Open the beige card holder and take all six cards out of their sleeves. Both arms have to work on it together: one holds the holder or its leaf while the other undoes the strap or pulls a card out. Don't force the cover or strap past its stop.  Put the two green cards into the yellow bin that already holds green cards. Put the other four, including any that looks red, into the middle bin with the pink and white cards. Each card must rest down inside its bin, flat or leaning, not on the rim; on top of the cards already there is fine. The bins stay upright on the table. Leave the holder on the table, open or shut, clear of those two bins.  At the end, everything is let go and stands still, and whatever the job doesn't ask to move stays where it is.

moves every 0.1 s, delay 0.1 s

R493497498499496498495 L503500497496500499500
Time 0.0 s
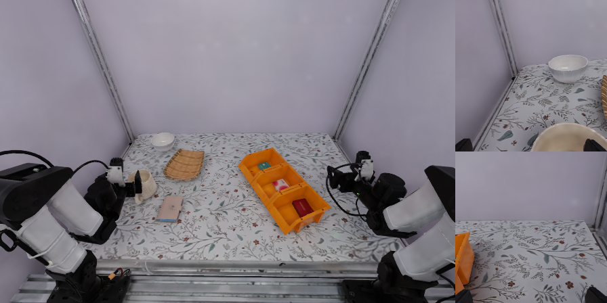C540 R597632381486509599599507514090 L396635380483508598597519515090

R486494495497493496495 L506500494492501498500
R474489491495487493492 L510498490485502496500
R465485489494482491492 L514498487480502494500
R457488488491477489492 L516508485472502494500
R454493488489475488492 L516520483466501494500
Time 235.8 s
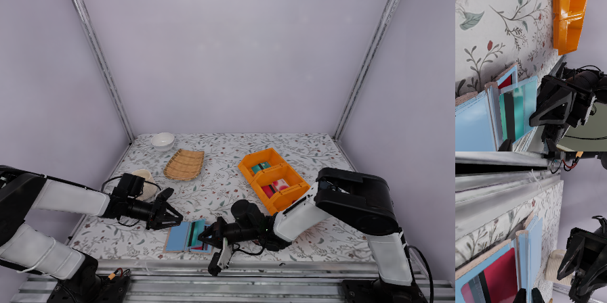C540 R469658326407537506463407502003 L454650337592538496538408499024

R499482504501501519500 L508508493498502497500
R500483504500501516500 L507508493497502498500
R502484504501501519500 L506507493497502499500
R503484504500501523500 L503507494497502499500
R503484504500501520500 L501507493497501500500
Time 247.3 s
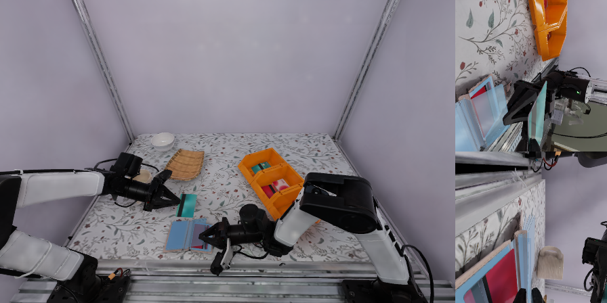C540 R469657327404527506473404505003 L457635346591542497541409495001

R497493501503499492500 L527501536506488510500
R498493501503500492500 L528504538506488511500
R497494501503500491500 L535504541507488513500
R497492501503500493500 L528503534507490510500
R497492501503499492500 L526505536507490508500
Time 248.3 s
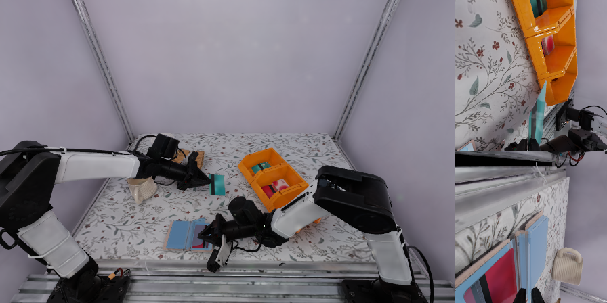C540 R469659328411544506456410506003 L478634366583555513556417493001

R501497498502499489500 L533509541505495504500
R502497498502499490500 L526510532504496504500
R503498498502499492500 L526511531504496504500
R503498498502499494500 L527510532504496504500
R503499498501499495500 L533510537504496505500
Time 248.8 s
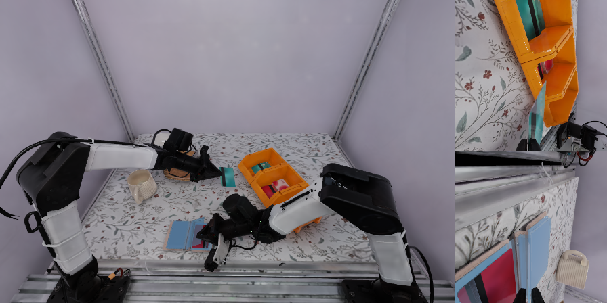C540 R468659328414550506450414505003 L488635378582555516557418492001

R503499498501499495500 L526513529503496505500
R502499498501499496514 L524516527502495506500
R500500498501499496512 L525517528502495506500
R499500498501499496509 L531516535502495506500
R498497498502499497500 L525517528502496506500
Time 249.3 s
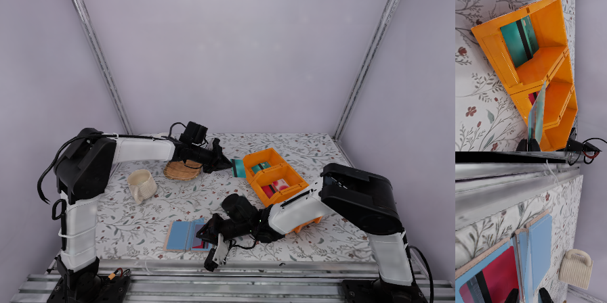C540 R468660328415553507448415506014 L500635390581556520558419490001

R496498498502498498500 L523519525501496506500
R495500497501498498500 L521519522501496506500
R494500496501498498500 L523516525501496506500
R495502496501498498500 L521517522501496506500
R497506495501498497500 L515518515500496506500
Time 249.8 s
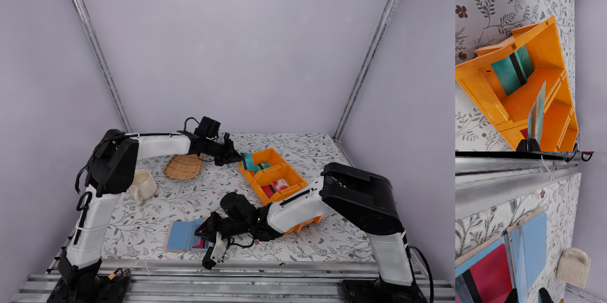C540 R466658329415551508449414505014 L508637399579557522560421489001

R497508494500498497506 L512518512500496506500
R497508494500498497506 L510518510500497505500
R496506495500497497500 L511516510501497505500
R496505495500498497500 L510516509501497504500
R496505495500498497500 L510516508501497505500
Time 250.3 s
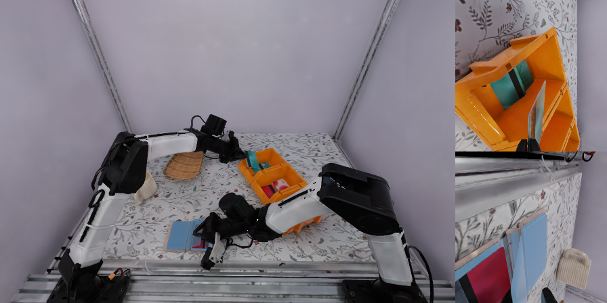C540 R466658329415552508449414505019 L512638403578558522561422490001

R497506495500498497500 L510515508501497504500
R497508494500498497500 L510515508501497504500
R498508494500498497500 L508515506501497504500
R498507494500498497500 L506515504501497504500
R499505495500498497500 L504515502501498504500
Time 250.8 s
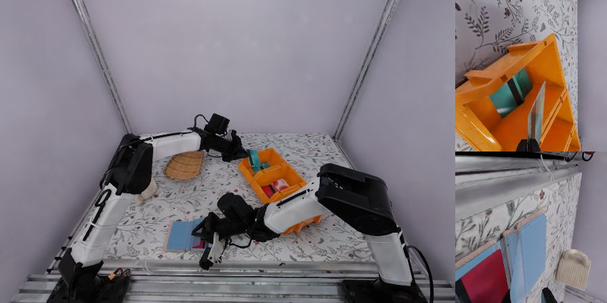C540 R465659329415552508448414505019 L514639405578559523562422490001

R498504495500498497500 L504514502501498504500
R499504495500498497500 L504513502501498504500
R499505495500498497500 L504513502501498504500
R500505495500498497500 L503512501501498503500
R501505496 L502509500
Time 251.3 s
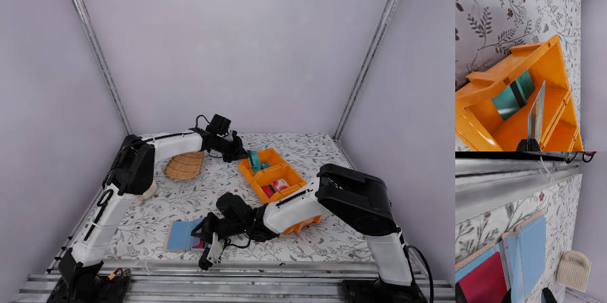C540 R464659328415553507448415505019 L515641405576561524564424491001

R501504498 L500504501
L499501502
L499500502
hold
hold
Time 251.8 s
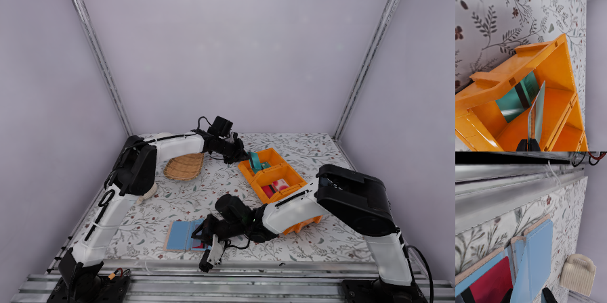C540 R465660328416555506446416504019 L515642406575562525565425491001

hold
hold
hold
hold
hold
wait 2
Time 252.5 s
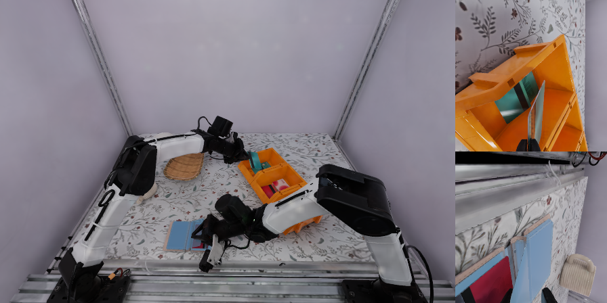C540 R465660328416555506446416504019 L515642406575561525565424491001

hold
R495496500500500501518 L506510501
R491494501500500501518 L512517503
R489491501500500501532 L519526506
R490491499500500500521 L525528508
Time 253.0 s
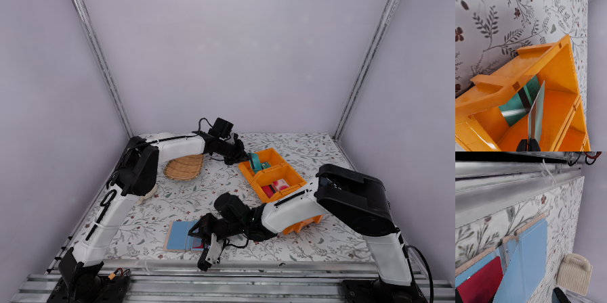C540 R462658329415552507448415503044 L516648407574562525565425492001

R491493497499500498536 L528522507
R490493497499500497524 L527516507502499499500
R487493498499500499515 L518505505502498499500
R486494499499501501500 L510497504502498499500
R485498499499501504500 L503497501501498501515
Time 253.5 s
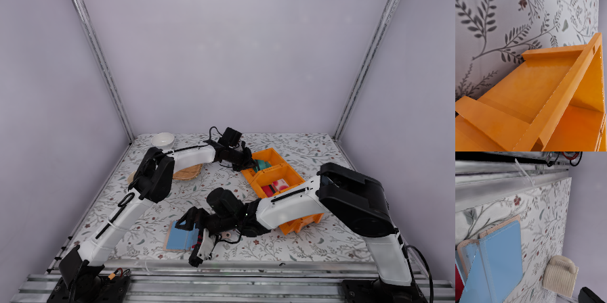C540 R456652329414550506450413502079 L524656409576561524564424491001

R483500499499501507500 L502497501501498501515
R477498500499501512500 L495489499501498501512
R472493501499502516500 L488482496
R468490502499502518500 L478472490
R466488501499501520500 L469460485
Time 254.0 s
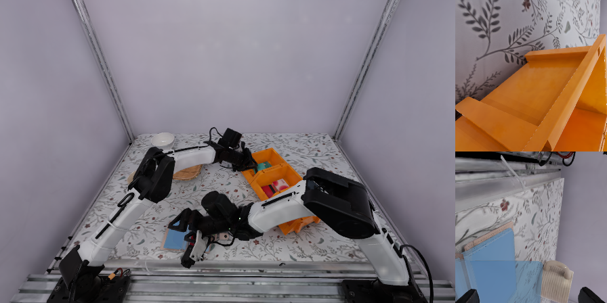C540 R449655330409542507458409501079 L523657408575562525565424492015

R469488500499501518500 L469455484
R480489500499501514500 L469456481501501504510
R490492499498501508500 L470458478501501507510
R496492499498501505500 L468464469500502512507
R502490499498501502500 L466470462499503515510
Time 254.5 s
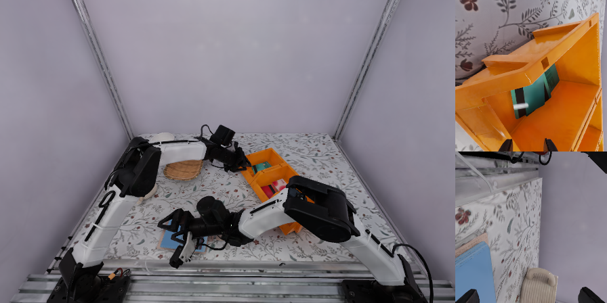C540 R442653330405529507471404500079 L513650399570568522570429496024

R506489498498501500500 L466475459498503517509
R510487498497501499500 L465480456498503518506
R510487498497501499500 L474485464498503514500
R521485497497501496494 L473487461498503515509
R530482498498501493494 L471486461498503516509
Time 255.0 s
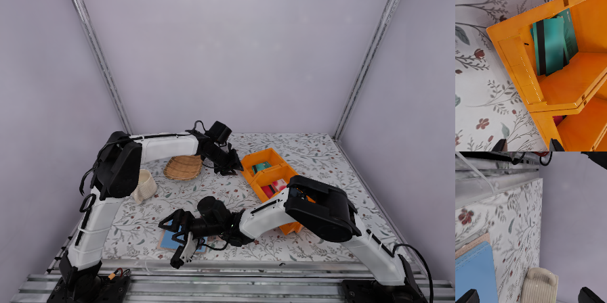C540 R443653329405531506469405500078 L504646387558579518581441497036

R539481497498501491492 L465486456497502518506
R531480498499501494500 L472483464498502514500
R534485500499501492488 L471482463498503514510
R539494502499502489488 L468485462498503515510
R548502500498501484488 L463489455496503518506
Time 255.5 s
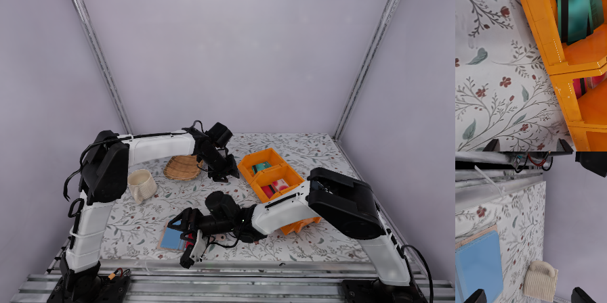C540 R454649327408540506460408502061 L496644375546588513589454497051

R538498500499501487494 L469489463497502515500
R539498500499501489500 L469490462497502515508
R543502498499501489500 L466496461497502517508
R551510497499501486500 L462500457496502519506
R547510494499500489500 L462505455496502519500
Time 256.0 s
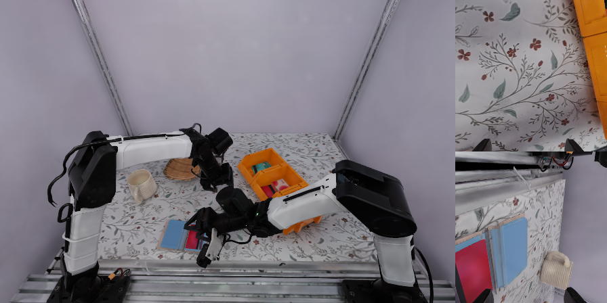C540 R467650327415552506448415504056 L488645362530595507596471496059

R540509491500500493500 L463508457496501518500
R536511486500500495500 L463513458496500518500
R527510489499500496500 L470507470497499514500
R523505490 L473508473498499513500
R520499492 L475507477499499512500
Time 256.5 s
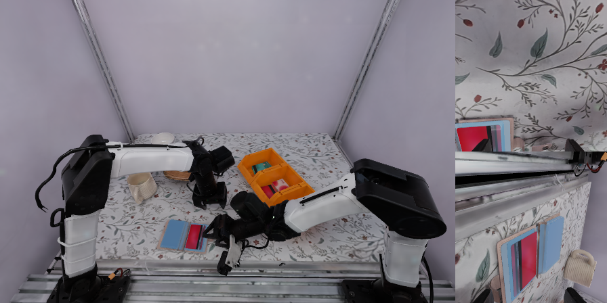C540 R478656323420560505440420505056 L480652349513599502599487494059

R522499490501501501500 L475509477499499512500
R520498491 L478507478499499510500
R514496493 L481503484499499508500
R510495496 L482501487500499507500
R506494498 L484499489500499506500
